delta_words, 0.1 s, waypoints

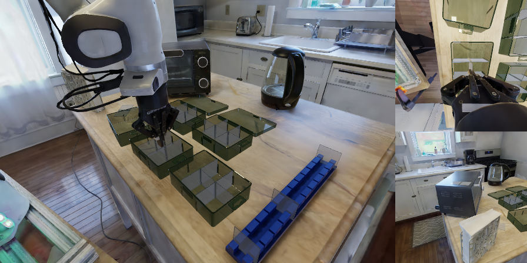R -112 324 457, 3 100 1, 75 -3 66, 2. Camera 384, -2 54 84, 100 4 0

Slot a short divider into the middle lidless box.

R down 9 cw 1 close 1
